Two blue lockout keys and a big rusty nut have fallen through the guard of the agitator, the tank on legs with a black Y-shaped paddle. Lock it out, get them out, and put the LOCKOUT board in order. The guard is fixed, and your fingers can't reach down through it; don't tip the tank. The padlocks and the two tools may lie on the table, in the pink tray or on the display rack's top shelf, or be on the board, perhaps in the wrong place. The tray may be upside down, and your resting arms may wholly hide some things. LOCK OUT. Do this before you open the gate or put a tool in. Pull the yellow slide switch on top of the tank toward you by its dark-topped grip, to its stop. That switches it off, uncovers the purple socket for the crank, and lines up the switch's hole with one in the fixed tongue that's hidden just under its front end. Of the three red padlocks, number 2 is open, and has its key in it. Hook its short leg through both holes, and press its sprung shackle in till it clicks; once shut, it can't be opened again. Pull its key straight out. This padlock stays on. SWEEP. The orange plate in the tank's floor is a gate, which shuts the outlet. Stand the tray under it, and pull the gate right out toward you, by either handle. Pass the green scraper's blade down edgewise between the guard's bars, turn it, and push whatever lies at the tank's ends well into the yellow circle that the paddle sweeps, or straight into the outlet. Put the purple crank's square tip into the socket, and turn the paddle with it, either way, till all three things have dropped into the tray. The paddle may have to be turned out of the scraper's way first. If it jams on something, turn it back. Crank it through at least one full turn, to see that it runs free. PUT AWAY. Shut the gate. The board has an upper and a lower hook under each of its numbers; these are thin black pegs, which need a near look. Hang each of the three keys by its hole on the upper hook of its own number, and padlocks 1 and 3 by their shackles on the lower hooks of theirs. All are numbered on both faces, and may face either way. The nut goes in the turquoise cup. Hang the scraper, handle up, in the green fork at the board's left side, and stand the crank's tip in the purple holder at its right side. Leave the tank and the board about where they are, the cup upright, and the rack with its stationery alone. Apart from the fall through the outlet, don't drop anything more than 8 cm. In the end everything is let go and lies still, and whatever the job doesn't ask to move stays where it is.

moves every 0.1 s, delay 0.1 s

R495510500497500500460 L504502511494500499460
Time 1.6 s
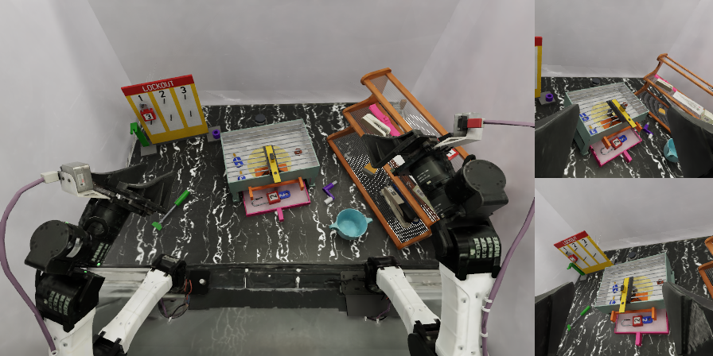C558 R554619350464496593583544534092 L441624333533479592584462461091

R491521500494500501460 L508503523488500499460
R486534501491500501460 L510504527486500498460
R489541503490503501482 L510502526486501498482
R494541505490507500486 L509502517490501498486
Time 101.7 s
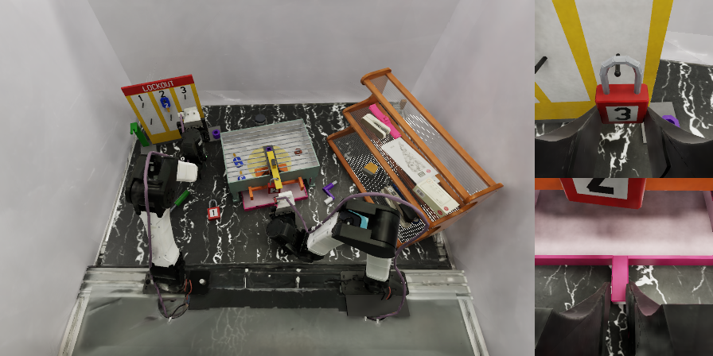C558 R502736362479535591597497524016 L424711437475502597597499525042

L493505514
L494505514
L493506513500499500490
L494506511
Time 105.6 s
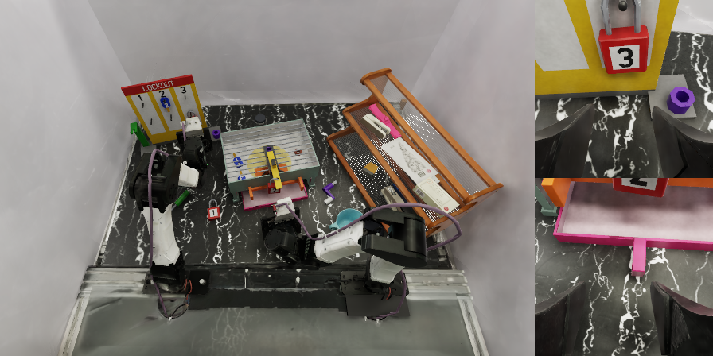C558 R500728350471537588595499532067 L424720432475509596597500525060

R538477511499492483500 L509509475479507495500
R537475515498486481500 L509518467473508495500
R535483517497482477500 L510524458470508494500
R533492514496479474500 L510528452467507494500
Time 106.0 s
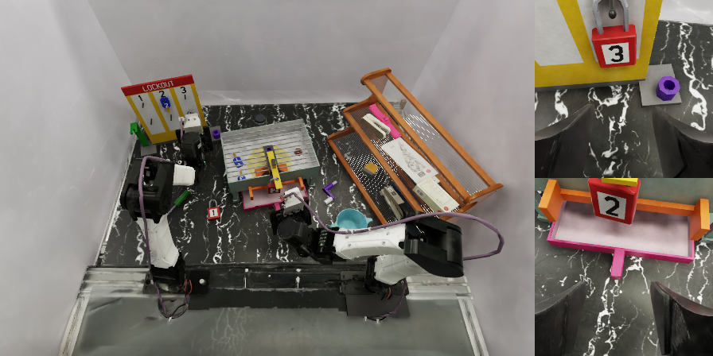C558 R509717354466541585591492540067 L427720426482526595598499519060

R530499511495477472500 L508528445466506494500
R527499509495476473500 L508527441466505494500
R517498506496481480500 L506521452474504496500
R512493507497481484500 L506518451475503496500
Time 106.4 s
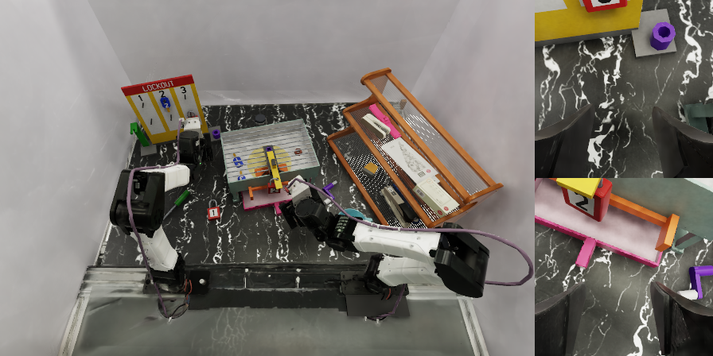C558 R519717357462554575578475557067 L430724413489550586599498514060

R511490508497481485500 L507516449474502496500
R511490509498484488500 L506512454478501496500
R513488511499484488500 L507507452477501496500
R512490510498482487500 L508503451477501496500
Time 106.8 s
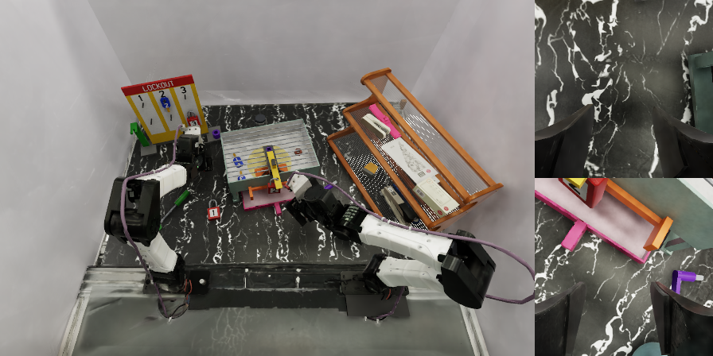C558 R523716357458562566565470570067 L431729402492567574599497513060

R510491509499484488500 L508501457480501497500
R512491511499484488500 L509498454479500496500
R512494510498482487500 L512497451478500496500
R511496509498484488500 L512496456480501497500
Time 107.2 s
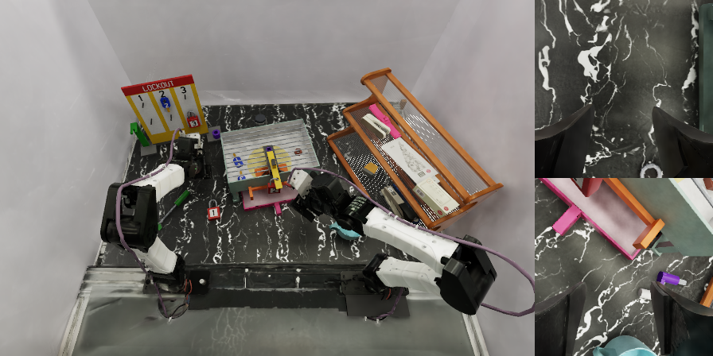C558 R527714359456569557550466580067 L432730390495580560599496514060

R513497512498484487500 L514495452478501497500
R513499510497481485500 L514495449476500497500
R511500509497484488500 L511495455480499498500
R514500511497483486500 L513494451477499498500
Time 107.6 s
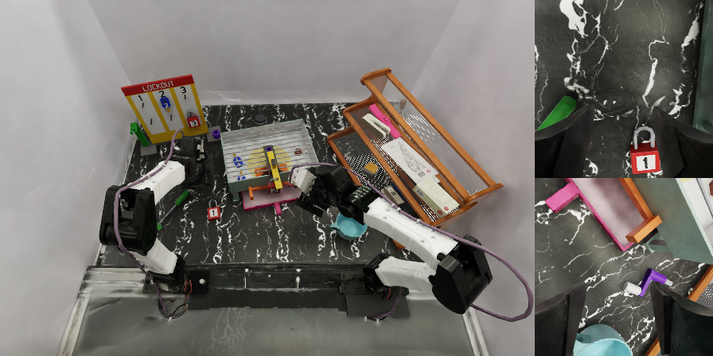C558 R532713362457576548533464587067 L436730379497590544599495515060

R515502509497481485500 L514493447475498498500
R512501508498485488500 L511491457479498498500
R514503509497483487500 L513493456477498499500
R515504508497481486500 L513495452473497499500
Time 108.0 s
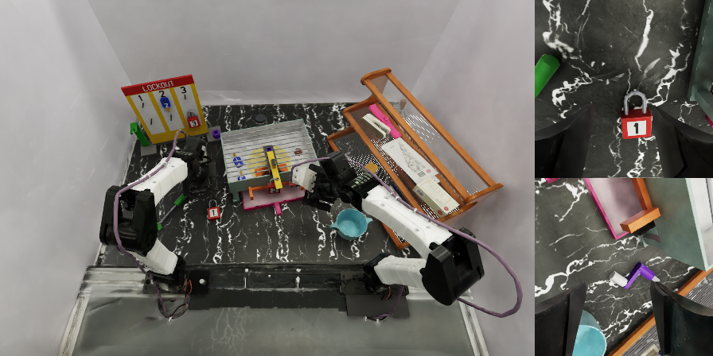C558 R536713363460583539516464592067 L439728370500596530598495518060

R518505511496479484500 L517495449469496500500
R520507511496478482500 L519496448466495500500
R521509509495476482500 L513496456473496501500
R522511508494476481500 L506495466480497501500
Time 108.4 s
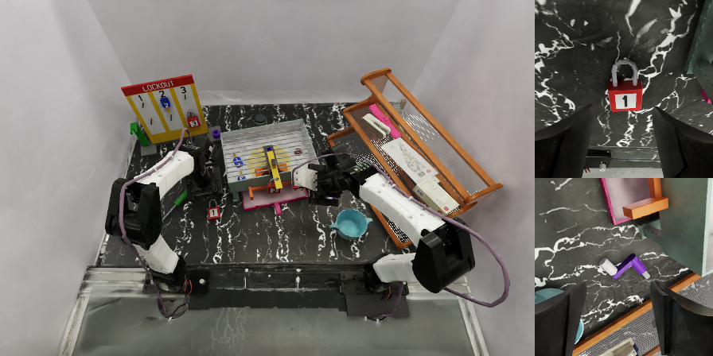C558 R542714366467590528492468594067 L445727362501600508598498522060

R523512507494476481500 L501494474488499502500
R523513507494476481500 L499493481491500502500
R524513506494476481500 L499494485493500502500
R527514507494476480500 L499494486493501502500
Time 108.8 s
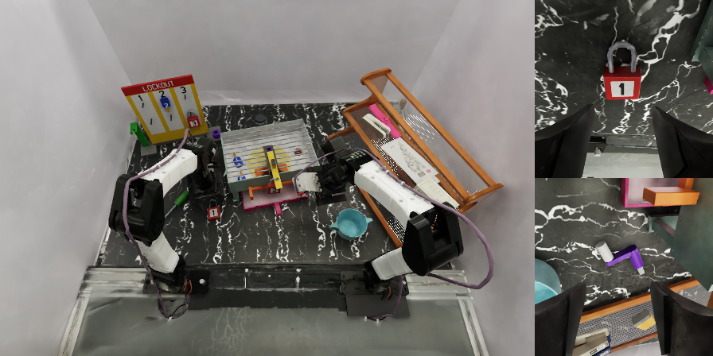C558 R547717368476596516467476591067 L445727358500600502597499524060

R528514507495476479500 L499495487494501501500
R529515507495476478500 L499496488495501501500
R525518507496480481500 L498499491496500501500
R521519507496484484500 L498499494
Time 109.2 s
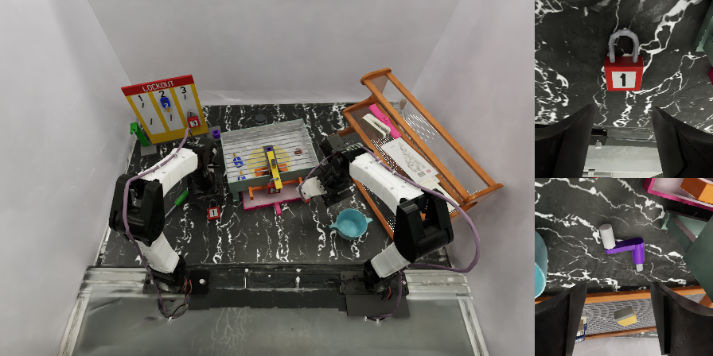C558 R553721370489599508444487582067 L445726356499600498597501524060

R517518507497489487500 L499500498
R513516506498493490500
R510515506498497493500
R508514505499499495500
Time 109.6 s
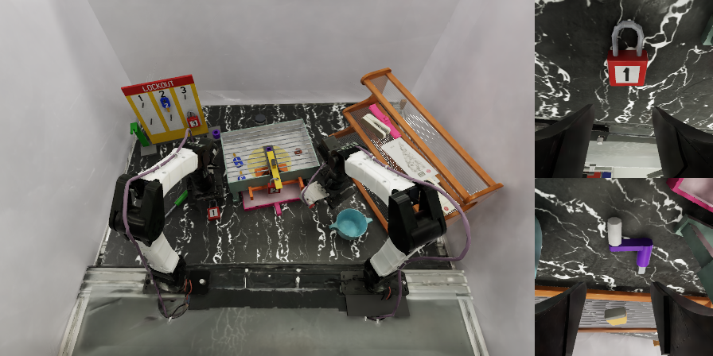C558 R555724371496600505436493576067 L445725355499600496597502524060

R506515505499500496500
R505515505500500496500
R505517504499500496500
R506516503499500496500
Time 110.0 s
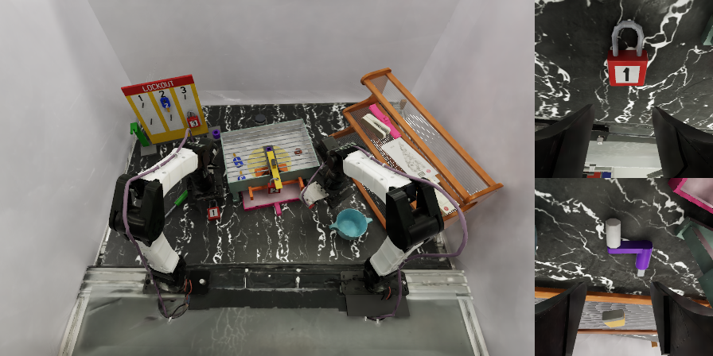C558 R555726373496600505435493576067 L445725355499600496597502524060

R507515501498501496500
R508512500498501496500
R508511499498501496500
R508510499498501496500
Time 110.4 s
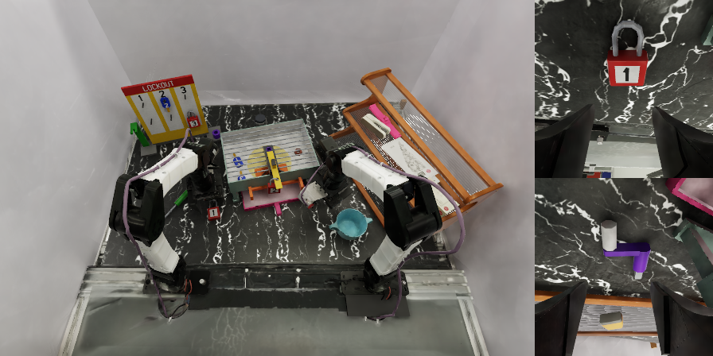C558 R555727373496600505435494576067 L445725355499600496597502524060

R508510499499501496500
R508509498499501497500
R506506498
R503502500
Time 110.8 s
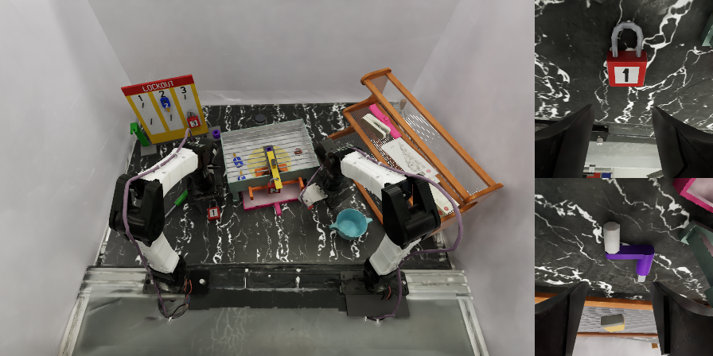C558 R556729373499600505435496576067 L445725355499600497597502524060

hold
hold
hold
hold
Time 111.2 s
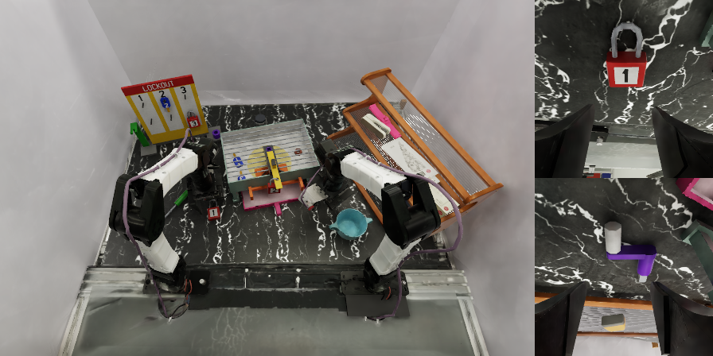C558 R556729373499600505435495576067 L445725355499600497597502524060

hold
R497507502498500502500 L503512498500501500500
R494512504497500503500 L505521497
R493513504497500504500 L505523496500502500500
R491513504498500505500 L503526494
R490510505500500505500 L502524496
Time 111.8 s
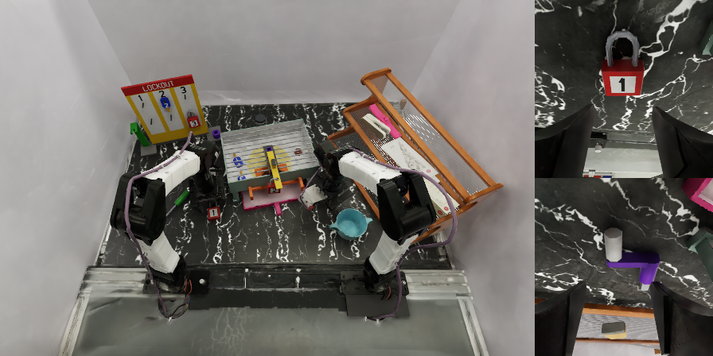C558 R556733374499600502436498577067 L446730355499600497597502523060

R490510504500500505500 L501523497
R491509502499500504500 L501519497
R492509500499500504500 L501515497
R492509500499500503500 L501512496
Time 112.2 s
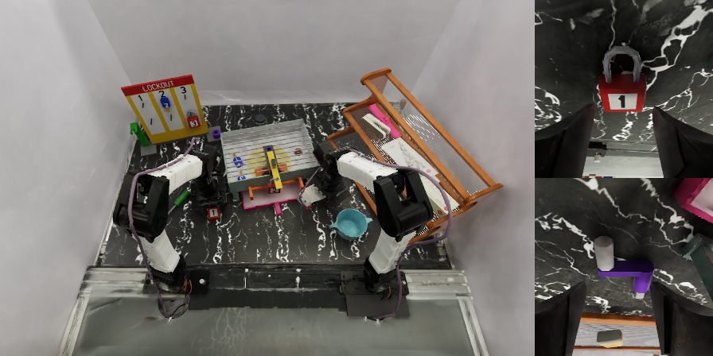C558 R555736375497600503436496577067 L446735355499600498597501522060

R493510500499500503500 L501512495
R493510499 L500511494
R493509499499500503500 L500509493
R493509498500500503500 L499507494
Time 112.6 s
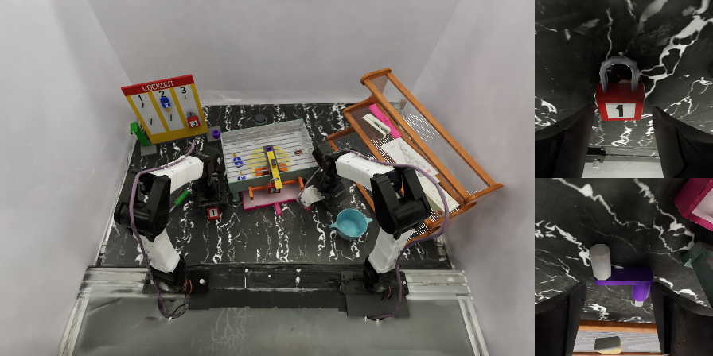C558 R555739376497600502436496577067 L447737355499600499597501522060

R493507499 L499506494
R494505498 L499505493
R493502499 L499505492
R494501498 L499504493
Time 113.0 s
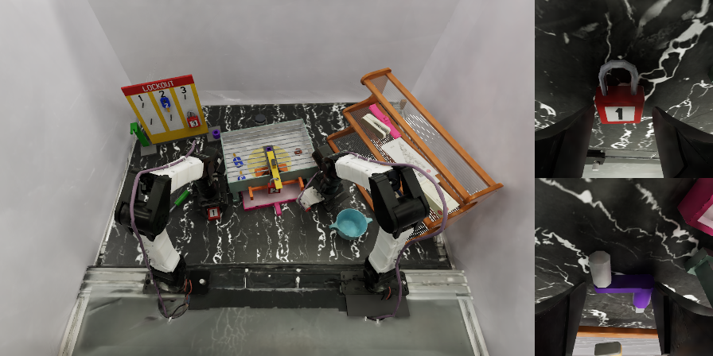C558 R555740376497600503436495577067 L447738355499600499597501522060

R494501498 L500503495
R494501497 L500501498
R495501497
R496500498
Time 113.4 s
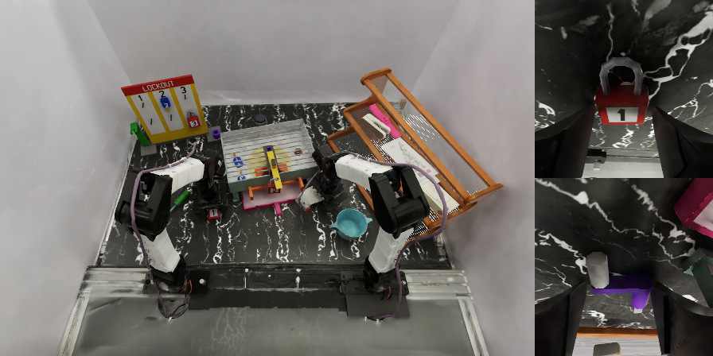C558 R554740376496600503436495577067 L447738354499600497598502522060

R497500498
R497500498
R497500498
R497500498
R496499497 L500500500500500500460
R494498496 L500500500500500500460
R494499496 L500500500500500500460
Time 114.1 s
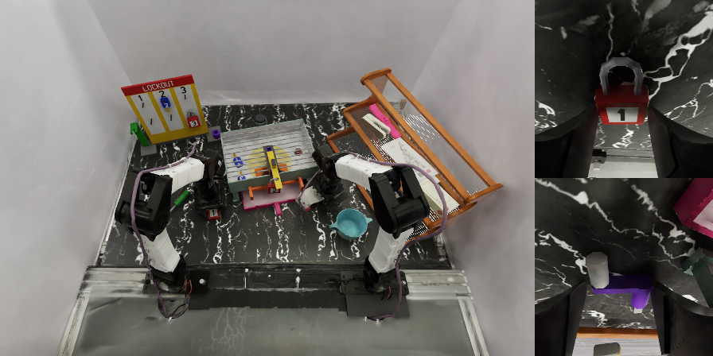C558 R554740376496600503436495577067 L447738354499600497598502522042

R495500496 L500500500500500500460
R495500496 L500500500500500500460
R496500497 L500500500500500500460
R496500497
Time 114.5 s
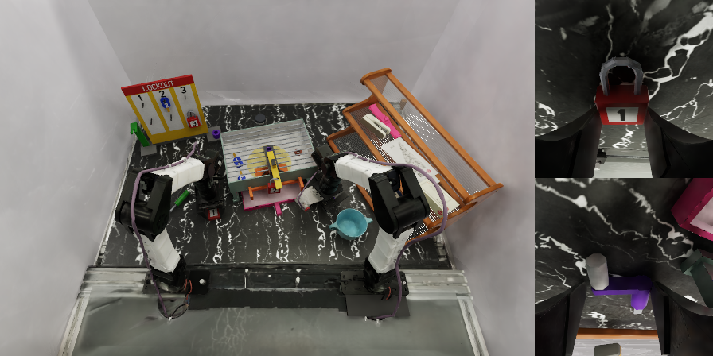C558 R554740376496600503437495577067 L447738354499600497598502522042

R496500497
R496500497
R497500497
R497500497
R496500497
R496500497499499501460
R497500497499499501460
R498499498499499500460
R499499499500499500460
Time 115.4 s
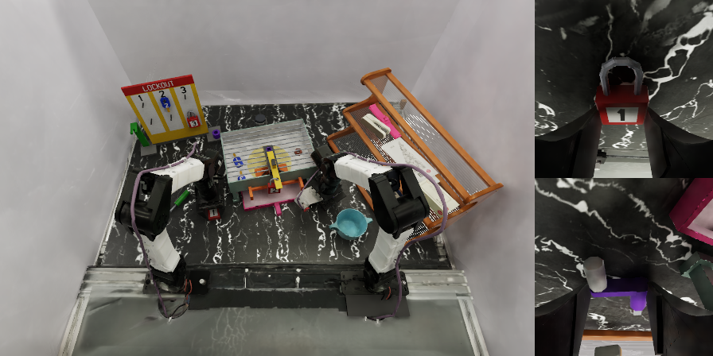C558 R553740375495600503437495577057 L447738354499600497598502522042

R499499499500499500460
R499499499500499500460
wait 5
R502492498 L500485500
R504484496 L500470500
R507472494 L492462510507500501490
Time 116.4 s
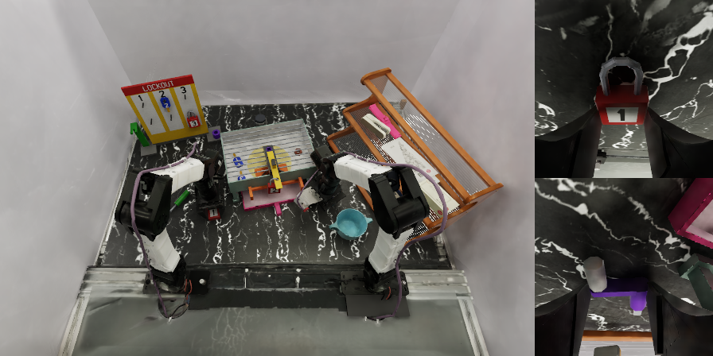C558 R553740374495600502436495577057 L446738353499600496598502522042

R510460494 L484457521515500502490
R512452497503503502490 L475461531523499504490
R513449501504506504490 L466468537526499507490
R511458504505511509490 L461474542528500508490
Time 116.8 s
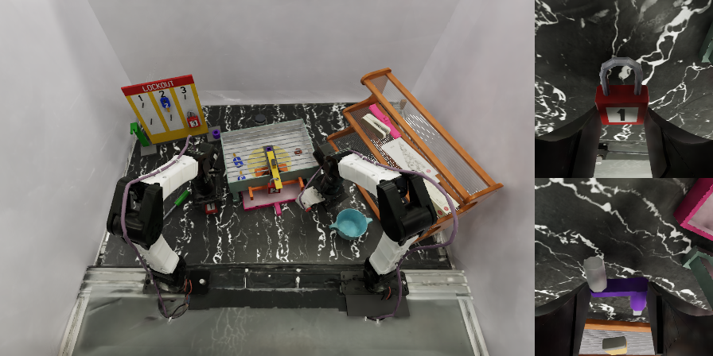C558 R552731370490599500437494577057 L443728358498599510597499524042

R511468505505516512490 L460479544529501509490
R509474505505519515490 L460481544531501510490
R508477504505521517490 L460480547532501510490
R507478503505522518490 L461478550534501510490
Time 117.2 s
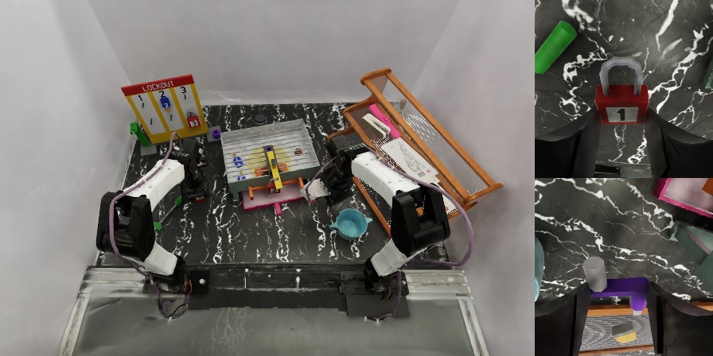C558 R553724369476597504449484585057 L433726367492594532597499525042

R506477505505523519490 L460475553535501510490
R504475508506523520490 L460473555536500511490
R503473510507523520490 L460470556537500511490
R503472509507523520490 L461467557537500511490
